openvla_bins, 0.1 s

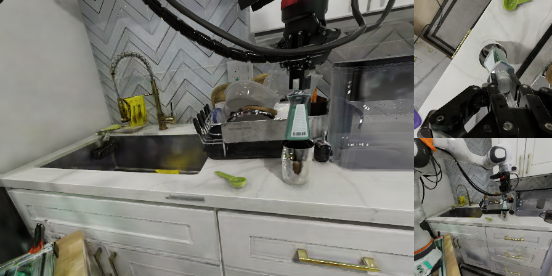R 190 -112 376, 12 93 34, -32 -29 90, 23. Camera 273, -12 -94 -33

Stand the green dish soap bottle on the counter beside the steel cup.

119 120 129 128 128 128 0
